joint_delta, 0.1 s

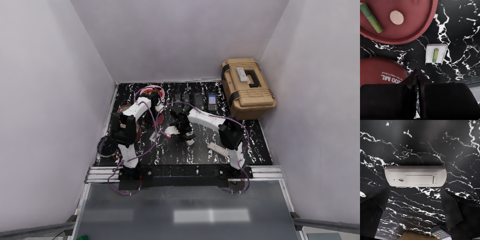R joints 52 114 93 -65 -12 -68, 237 -6 65, -13 15 -98, 86 51 -3, 92. L joints -17 108 83 -68 -1 15, 291 227 71, -3 2 -100, -52 -85 0, 0. Camera -179 32 952, 50 0 -86, -1 -100 0

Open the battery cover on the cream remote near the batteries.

R499521479534494501501
